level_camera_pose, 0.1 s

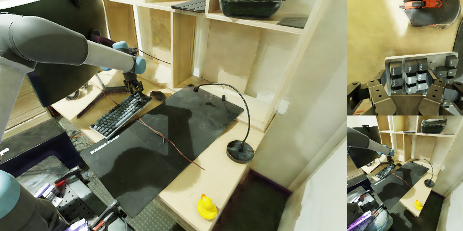R -223 616 901, 18 97 -13, 78 -23 -58, 65. Camera 668, 0 65 76, 100 0 0
R444654475518597487578477442065

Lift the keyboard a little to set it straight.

R445654475518597487578477442026
